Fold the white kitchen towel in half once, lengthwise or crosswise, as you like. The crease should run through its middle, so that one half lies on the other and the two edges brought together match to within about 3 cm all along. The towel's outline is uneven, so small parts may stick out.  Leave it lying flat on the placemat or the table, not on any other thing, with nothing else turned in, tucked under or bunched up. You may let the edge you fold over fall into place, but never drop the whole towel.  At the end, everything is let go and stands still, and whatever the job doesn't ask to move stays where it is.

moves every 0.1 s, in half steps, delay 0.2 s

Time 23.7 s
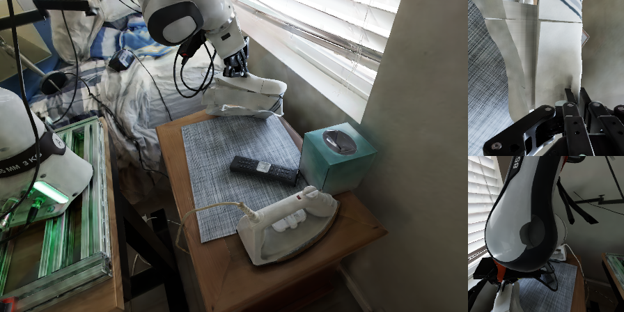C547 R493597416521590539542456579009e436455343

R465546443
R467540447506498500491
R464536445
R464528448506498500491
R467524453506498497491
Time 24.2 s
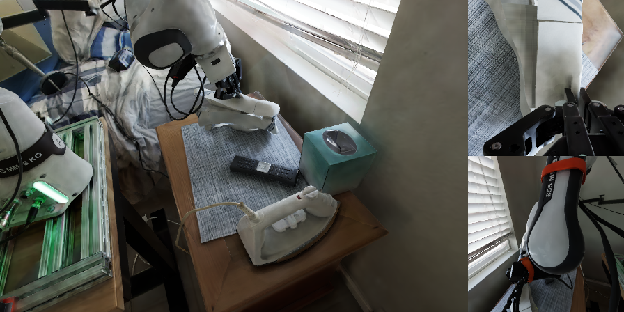C547 R486605403520591537543458580009e439457337

R475514471506498497491
R479512481507496498491
R484510485508496497491
R488510486508496497491
R490510488508498497491
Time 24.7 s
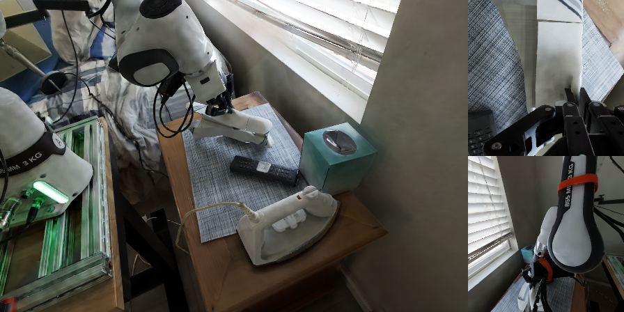C547 R481609393519591536543460581009e440458332

R491510492508498497491
R494508497507498495491
R496508499507498495491
R496506499507498495491
R496506499507498498491
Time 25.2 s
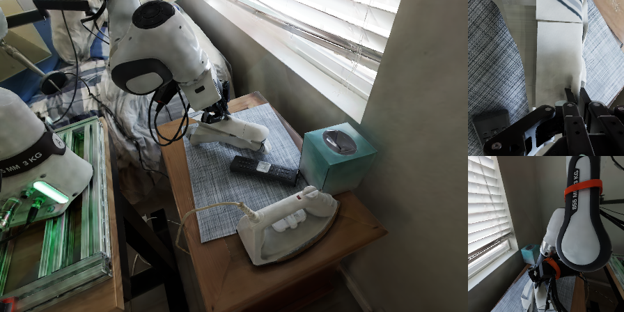C547 R478611389519592535543460581009e441459329

R499506501507498498491
R503504506508498497491
R505502510508498497491
R505502513508498497491
R505500513507498495491
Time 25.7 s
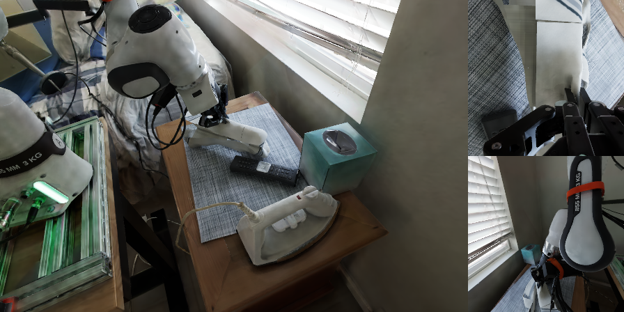C547 R477612387519592535544460581009e442460328

R505500513507498495491
R503502511506498497491
R503502508
R503500506
R503498506
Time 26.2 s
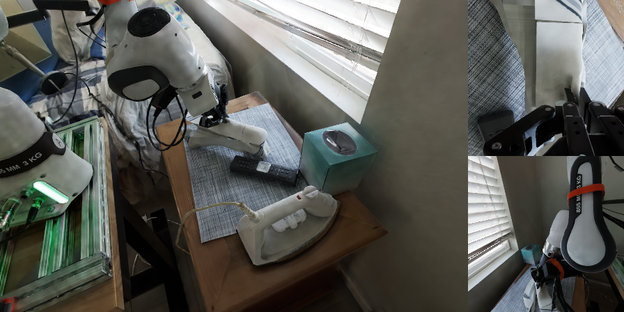C547 R477612388520591537542458580009e443461327

R505496507
R505496507
R504498504
hold
hold
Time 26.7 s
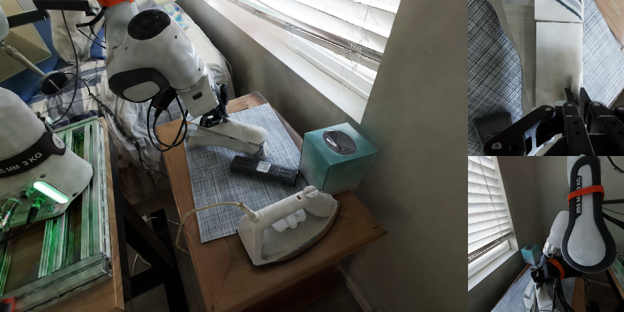C547 R477612389520590538542457580009e443462326

hold
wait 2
R503520506
R508540515496500504491
R515552531493500505491
R523558543490500505491
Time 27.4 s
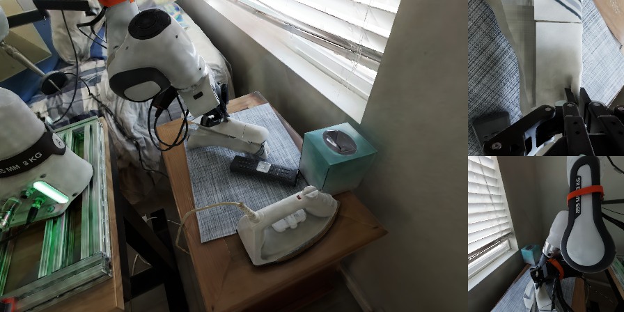C547 R478612389520590538542457580009e444463328

R526558554486498506491
R526556554483498509491
R521542539488498508491
R520538532488498508491
R515536519489500506491
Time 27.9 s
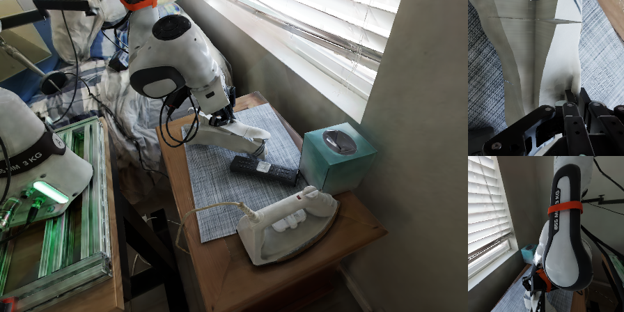C547 R482621398517593532543463582009e448468340

R513538512489500506491
R509532511492500506491
R508526512492500506491
R509522511492500506491
R509518511492500506491
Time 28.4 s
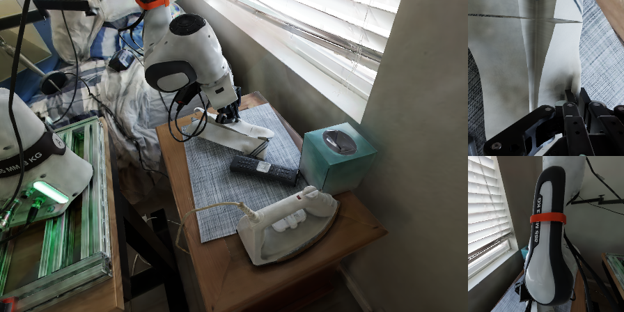C547 R484625402515595528544468584009e448469349

R508516512493500505491
R508516512493500505491
R506516511493502505491
R505514507495502506491
R502512504496502504491
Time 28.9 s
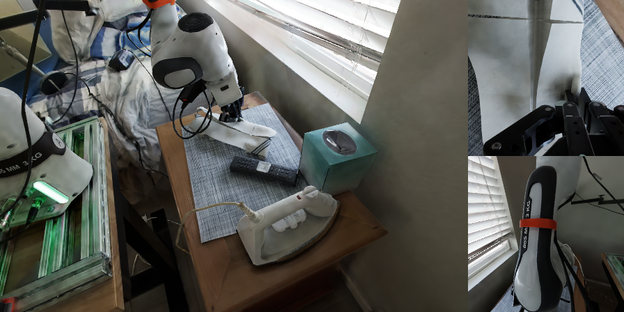C547 R486627404514596525544471585009e447470354

R499510501
R497510497
R496510496
R496510496
R497508497
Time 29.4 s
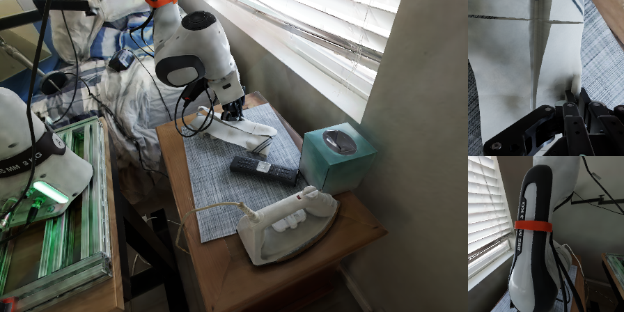C547 R487627405513596525544472586009e447470356

R497506497
R497506497
R496504496
R496504496
R496504496
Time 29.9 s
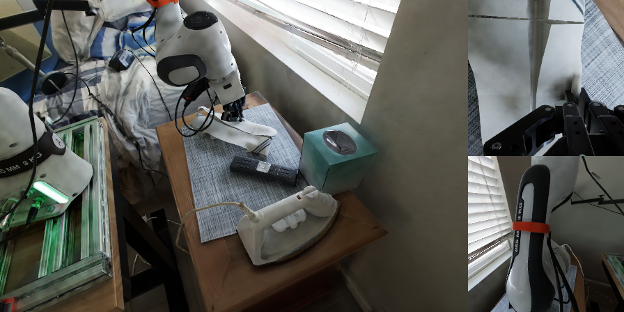C547 R487628405513596524544473586009e446470357

R497504497
R496504499
R496502499
R496502499
R496502499
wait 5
R499496499500500500540
R499492499500500500540
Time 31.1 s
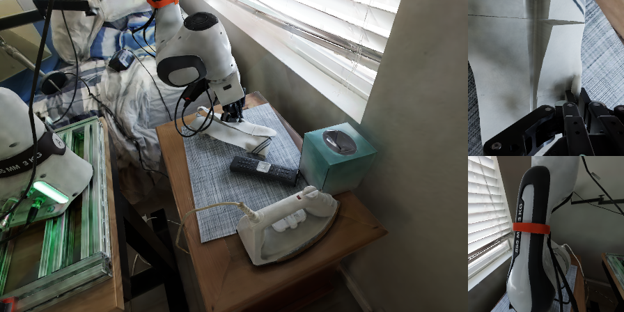C547 R486628405512596524545473585009e446470357

R496448499496500502540
R491408495493500505540
R483364489483500509540
R478326488475500509540
R481346494482500505540
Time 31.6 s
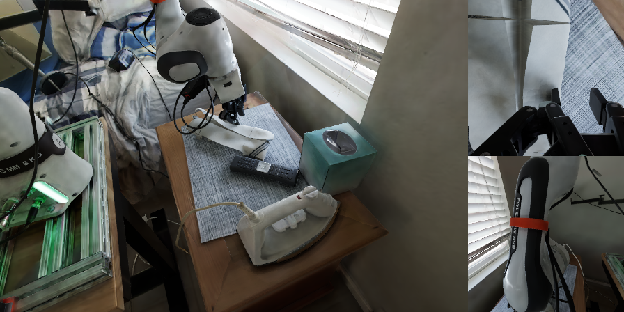C547 R486625404508598520546479586046e440465359

R467336500482500505533
R454340488479498508524
R449338469474498511515
R446328467474500511506
R458368478483500506500
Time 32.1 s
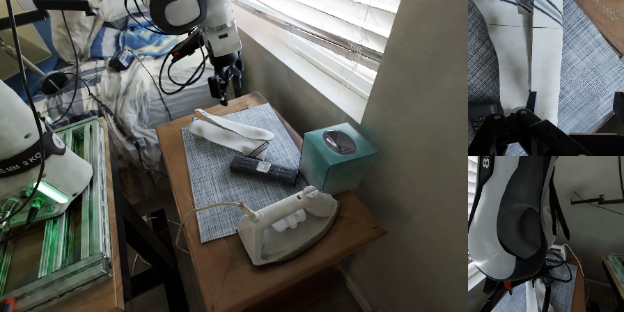C547 R482600402500600503546497589087e418449360

R474410487492500500500
R487454493
R493480493
R496488496
R497486500
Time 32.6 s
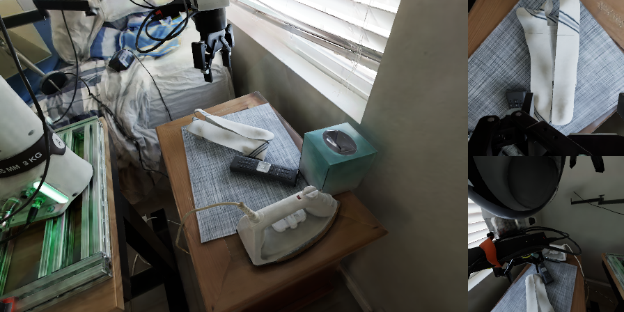C547 R477585399495600495548506588087e407442352

R500484503
R502484504
R500488503
R499492501
hold
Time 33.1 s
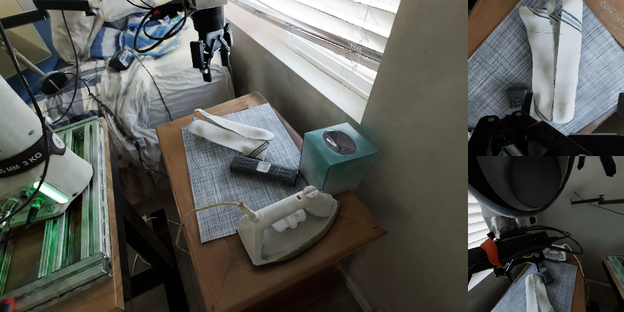C547 R476583399497600495546506588087e406441351

hold
R501504501
R503504503
R503504503
R503504503
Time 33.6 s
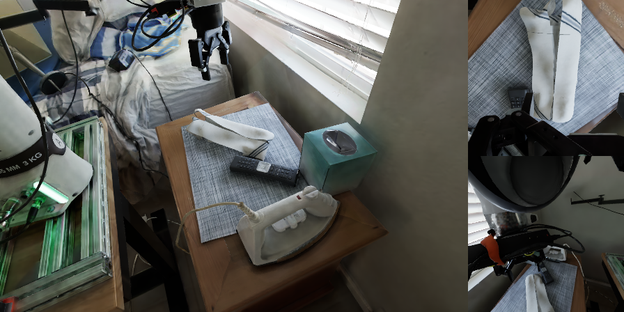C547 R476583399497600495546505588087e405441350

R503504503
R503504503
R503504503
R503504503
R503504503
R503504503
R503504503
R503502500
R503502500
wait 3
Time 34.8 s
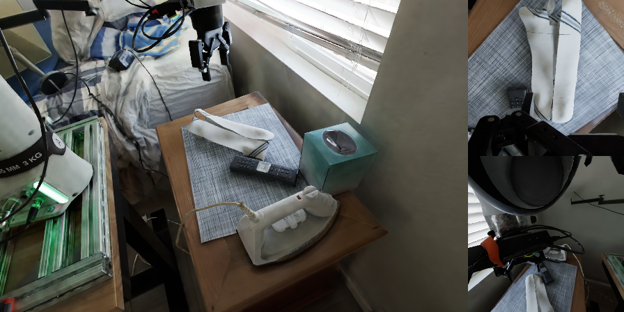C547 R476583399497600495546505588087e405441350

hold
hold
hold
hold
hold
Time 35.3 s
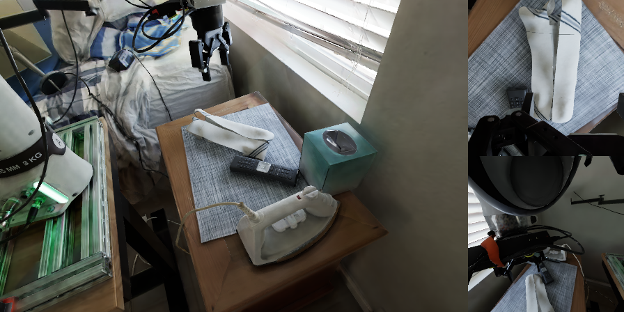C547 R476583399498600495546505588087e405441350

hold
hold
hold
hold
hold
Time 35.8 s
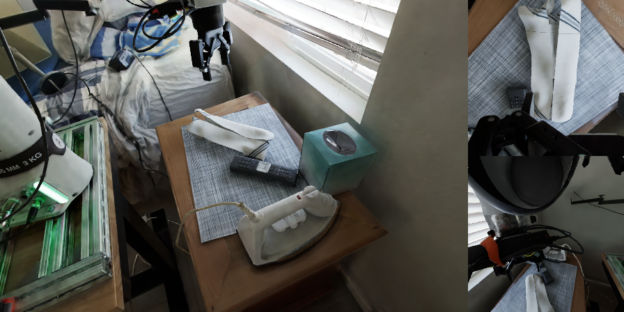C547 R476583399498600495547505588087e405441350

done
